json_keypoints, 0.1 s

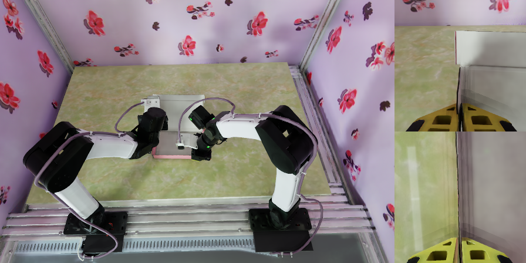R 240 -22 27, -2 41 -91, 100 -4 -4, 1. L 388 123 126, 93 4 -36, 4 -100 -3, 1. Camera -181 -34 848, 54 0 -84, -2 -100 -1
{"right": {"points": [242.0, -72.0, 135.9, 229.2, -21.8, 27.1, 250.5, -22.7, 26.3]}, "left": {"points": [276.5, 117.5, 169.3, 388.5, 112.2, 125.4, 387.8, 133.2, 126.1]}}

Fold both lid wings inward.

{"right": {"points": [242.0, -72.0, 135.8, 229.9, -21.9, 27.0, 249.8, -22.7, 26.3]}, "left": {"points": [272.2, 118.2, 166.0, 385.5, 114.4, 125.4, 384.6, 134.4, 125.9]}}
